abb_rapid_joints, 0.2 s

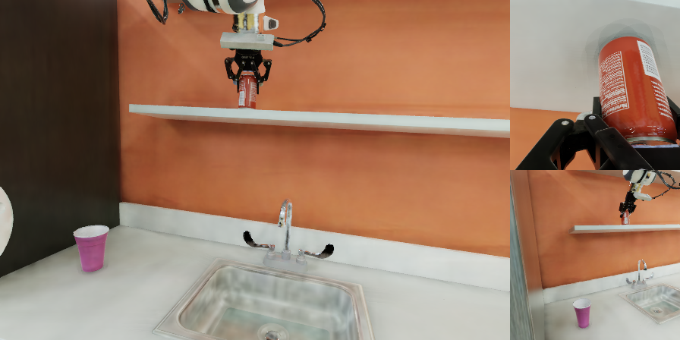R joints 4 14 -17 -73 16 113 -28, 728 -91 575, 49 10 -87, -18 98 1, 58. Camera -95 -344 450, 96 25 -15, 26 -96 6
MoveAbsJ [3.9,13.9,-17.4,-72.7,16.5,113.3,-27.5], vmax, fine, tool0;
g_MoveTo 57.7;

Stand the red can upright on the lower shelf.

MoveAbsJ [3.6,13.3,-17.0,-74.8,18.2,115.7,-29.9], vmax, fine, tool0;
g_MoveTo 17.8;
